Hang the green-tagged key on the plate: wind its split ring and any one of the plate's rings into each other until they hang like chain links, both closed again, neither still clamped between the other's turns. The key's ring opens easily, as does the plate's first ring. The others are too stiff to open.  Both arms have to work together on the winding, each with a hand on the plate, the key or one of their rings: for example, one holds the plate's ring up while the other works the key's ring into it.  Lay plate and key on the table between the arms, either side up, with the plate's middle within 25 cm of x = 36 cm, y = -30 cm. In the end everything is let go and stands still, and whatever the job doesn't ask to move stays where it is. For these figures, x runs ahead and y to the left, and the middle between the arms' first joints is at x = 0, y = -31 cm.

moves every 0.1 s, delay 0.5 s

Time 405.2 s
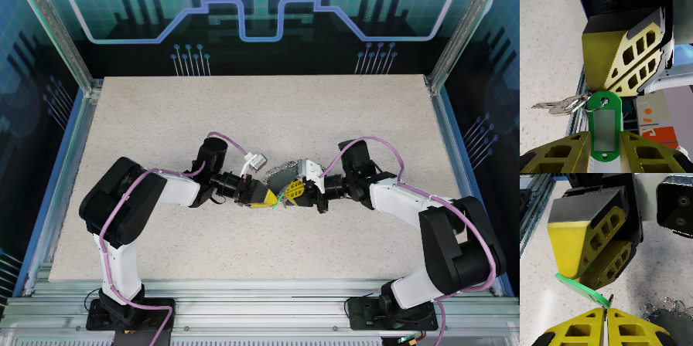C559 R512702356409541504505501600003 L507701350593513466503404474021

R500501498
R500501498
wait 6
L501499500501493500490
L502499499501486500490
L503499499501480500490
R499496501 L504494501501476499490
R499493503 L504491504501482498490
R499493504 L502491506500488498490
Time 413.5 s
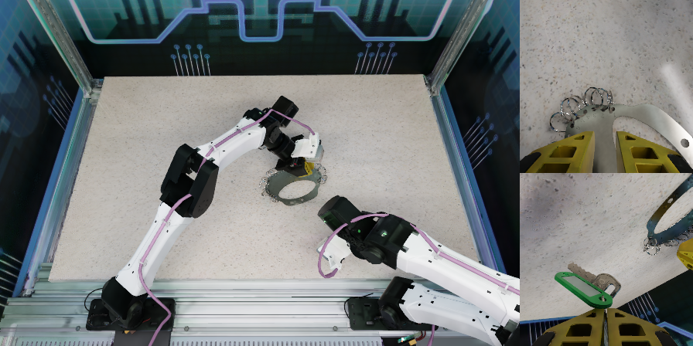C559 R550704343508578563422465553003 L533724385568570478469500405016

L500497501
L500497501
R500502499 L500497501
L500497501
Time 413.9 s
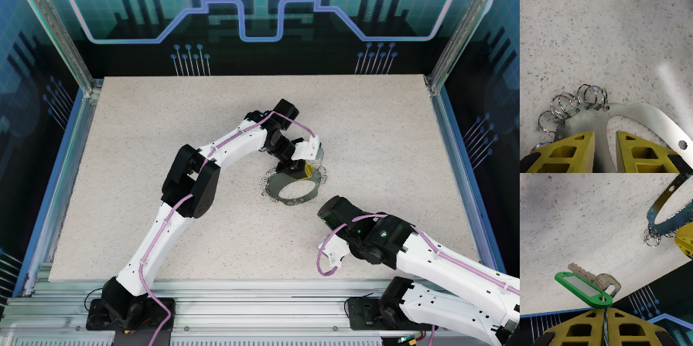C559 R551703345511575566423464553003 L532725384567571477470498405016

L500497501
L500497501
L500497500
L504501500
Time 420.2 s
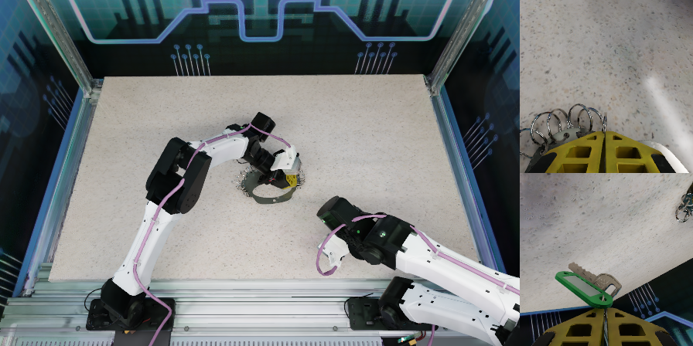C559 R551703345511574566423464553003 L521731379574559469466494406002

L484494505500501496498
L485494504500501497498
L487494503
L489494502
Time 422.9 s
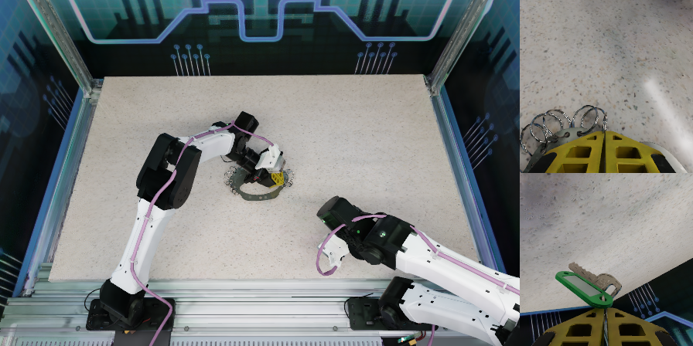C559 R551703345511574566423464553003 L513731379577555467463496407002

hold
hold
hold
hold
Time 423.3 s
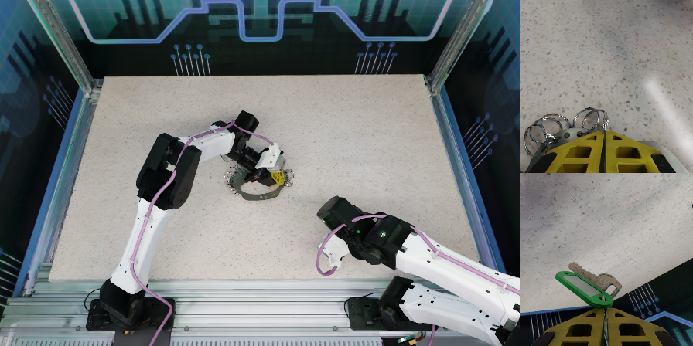C559 R551703345511574566423464553003 L513730380577555467463497407002

hold
hold
hold
hold
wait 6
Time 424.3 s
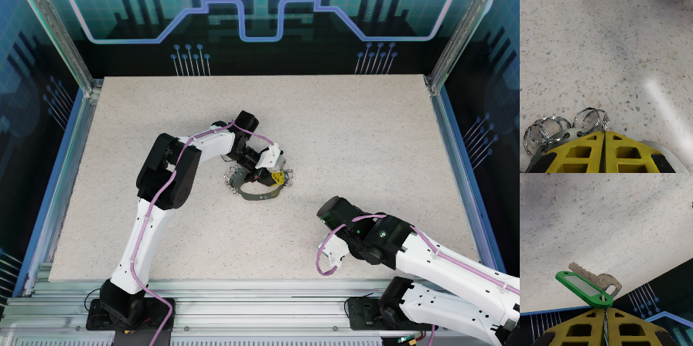C559 R551703345511574566423464553003 L513730380577555467463497407002

hold
L500501499498503497498
L500502499497506495498
L501503499497509493498
L497513494493510493498
L492526487488511495498
L489530485486511496498
L489526485487508498498
L488520485489505500498
L489517485489502502498
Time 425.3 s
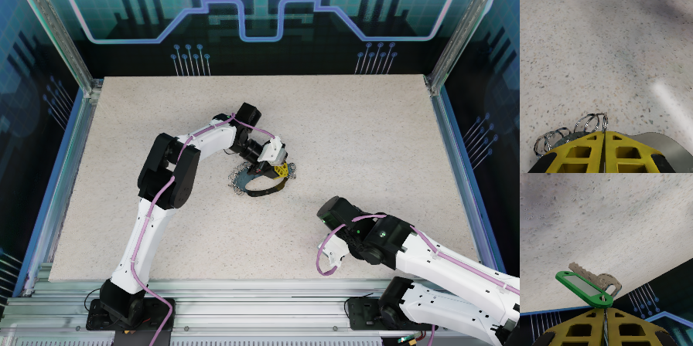C559 R551703345511574566423464553003 L516724383579551467458507410002

L491517489490501502498
L492517491491500502498
L492518492491500502498
L492517493492500503498
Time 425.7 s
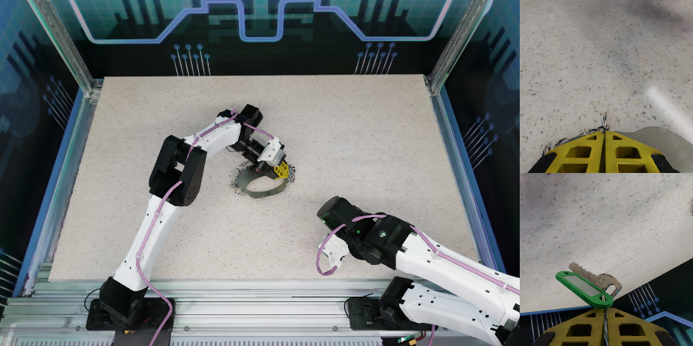C559 R551703345511574566423464553003 L516727383578546458449507414002

L494515495494500503498
L496508497497500502498
L499502499
hold
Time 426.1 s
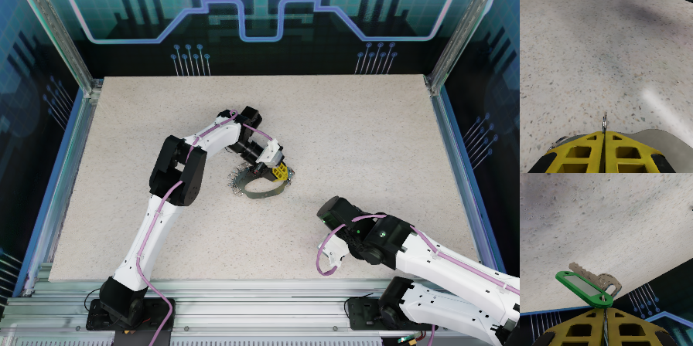C559 R551703345511574566423464553003 L515727381578544455448505415002

hold
hold
L500501500500500501514
L500501500500500501509
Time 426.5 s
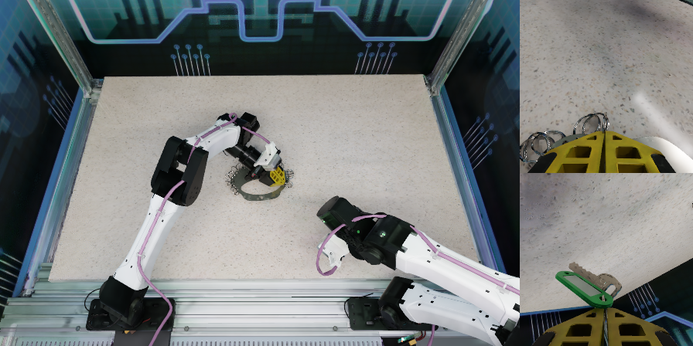C559 R551703345511574566423464553003 L514731379577542453448499415002

L500501500500500501506
hold
hold
hold
hold
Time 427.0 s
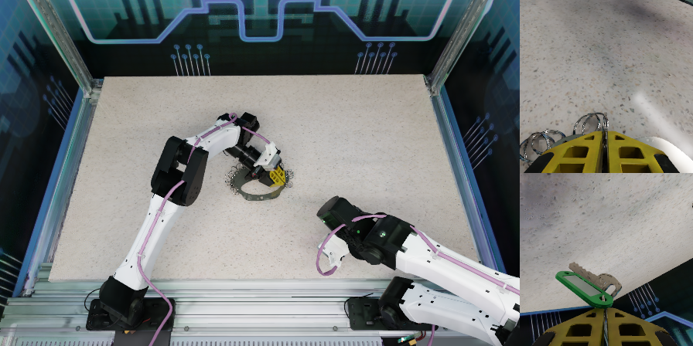C559 R551703345511574566423464553003 L514731379577542453448499415009

L500501500504500507500
L500500500509500514500
L501498500512500520500
L500496501516500525500
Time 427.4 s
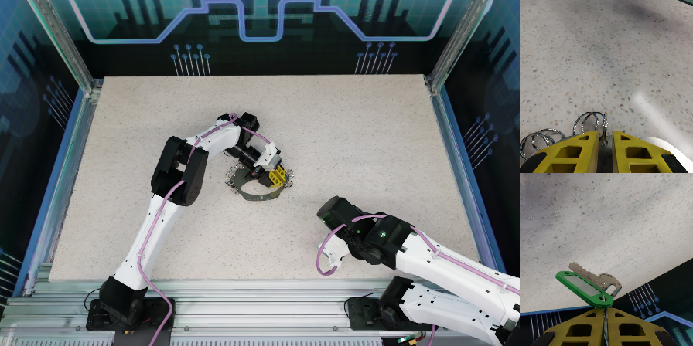C559 R551703345511574566423464553003 L514731379577542452448499415011

L501496501518500527500
L501495501519500527500
L501494501519499527500
L500493502519499527500
L500492503519499527500
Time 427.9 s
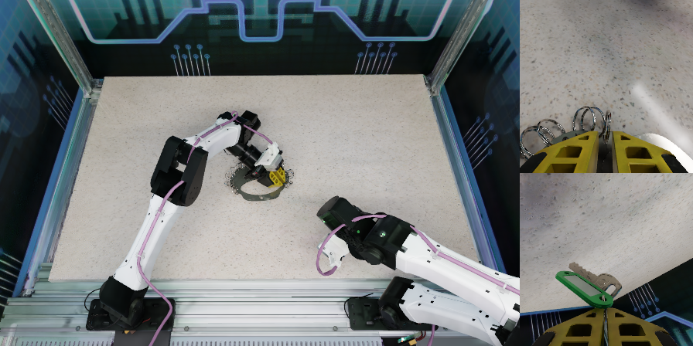C559 R551703345511574566423464553003 L513731380573551454449497414011

L499491503519499527500
L498491503519499527500
L498490502518498526500
L498490503518498525500
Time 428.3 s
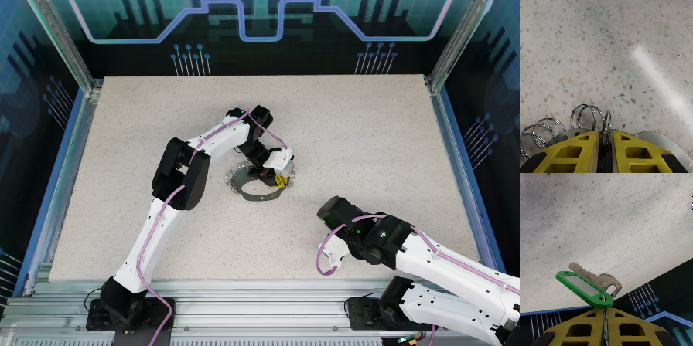C559 R551703345511574566423464553003 L514732379557573462448497415011

L497494502517498526500
L494500501511497520500
L491507499506497515500
L489508498502497510500
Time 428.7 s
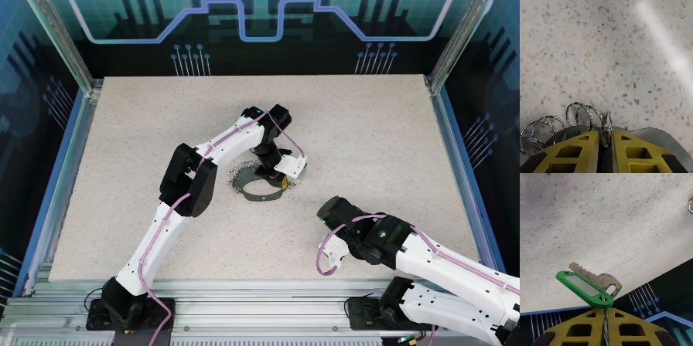C559 R551703345511574566423464553003 L515731379536590475447497415011

L493505501502498506500
L497503502502498503500
L499503502502499502500
L500502502
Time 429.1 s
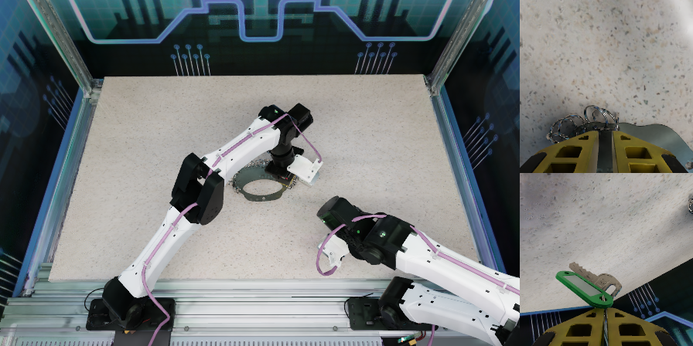C559 R551703345511574566423464553003 L517727379519598489447501415011

L500502501
hold
hold
hold
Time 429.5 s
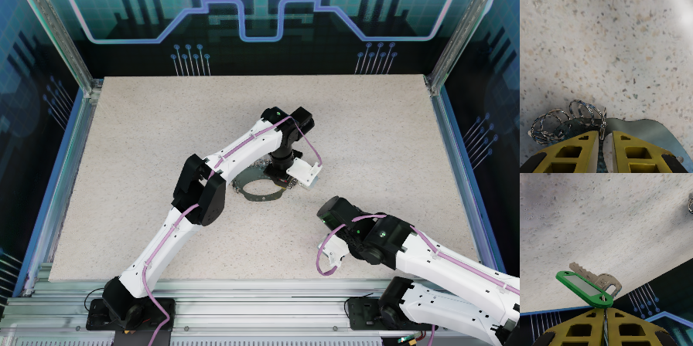C559 R551703345511574566423464553003 L515728379513599490448498414011

hold
hold
hold
L502500501
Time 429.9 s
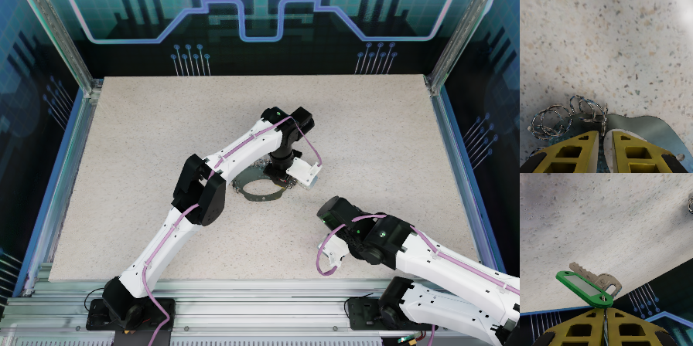C559 R551703345511574566423464553003 L514728379512599491449498414011

L502499502
L502498502
L502498502
L502498501
L501498501
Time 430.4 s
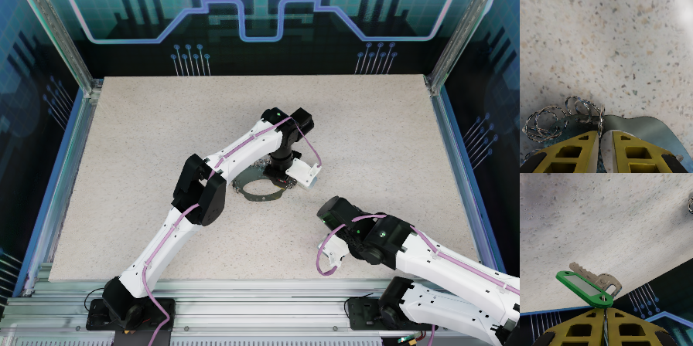C559 R551703345511574566423464553003 L514729379511599490449497414011

L501498500
L503499500
L504500498
L503500499
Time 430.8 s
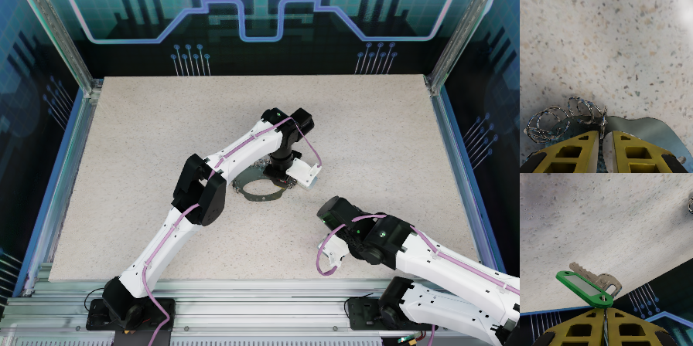C559 R551703345511574566423464553003 L514729379512599491449498414011

L503500499
L503499499
L503500499
L503500499
L503499499
L503499499
L502500499
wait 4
L500502499
L500503499
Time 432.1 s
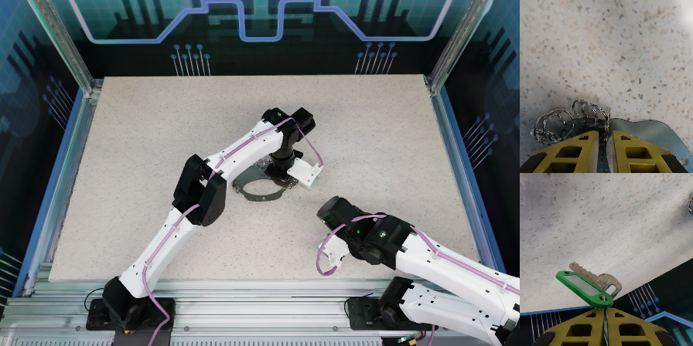C559 R551703345511574566423464553003 L515729379513599492449499414011

L500503499
L500503499
L500502499
L500502499
L500502499
L500502499
L500502499
L500502499
L499502498
L500501498
L500499499
L502496501
L501496502
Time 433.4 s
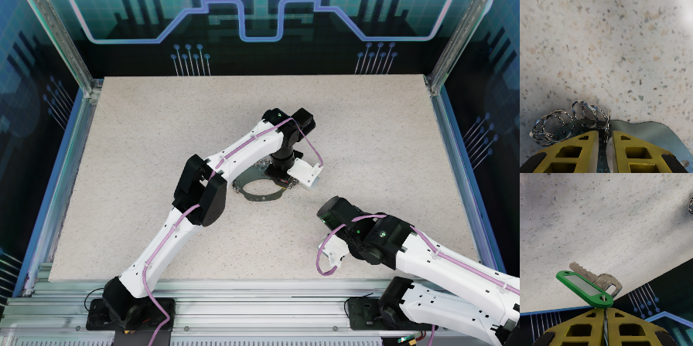C559 R551703345511574566423464553003 L515729379513599491449499414011

L501496502
L501494502
L501493502
L501493501
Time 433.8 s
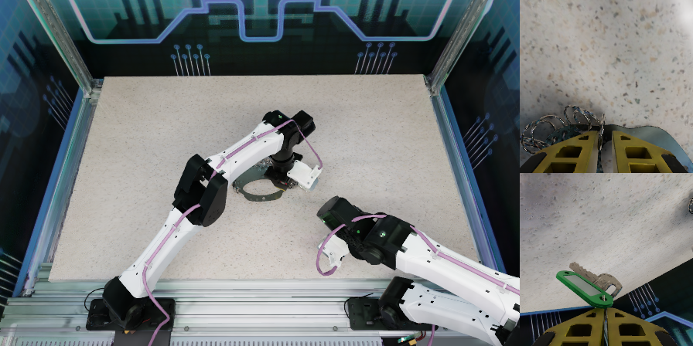C559 R551703345511574566423464553003 L515731379512599491449498414011

L501493502
L500494501
L500494501
L500495501
L500495501
L500495501
L499496500
L498498499
L497499498
L497500498
L497500498
L497500498
L498500499
